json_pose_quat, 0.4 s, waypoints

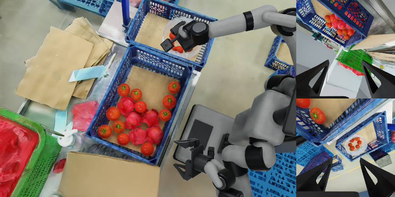R 431 -209 471, 1 -14 -99, 83 -55 8, 76. L 279 266 552, 78 1 -63, -35 83 -43, 89. Camera 366 327 1448, 10 -23 -97, -92 -40 0
{"right": {"position": [0.431, -0.209, 0.471], "rotation": [0.062, 0.880, 0.471, -0.028], "gripper": 0.076}, "left": {"position": [0.279, 0.266, 0.552], "rotation": [0.413, -0.264, 0.863, -0.122], "gripper": 0.089}}

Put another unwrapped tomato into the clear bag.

{"right": {"position": [0.424, -0.090, 0.424], "rotation": [-0.048, 0.892, 0.428, -0.141], "gripper": 0.077}}
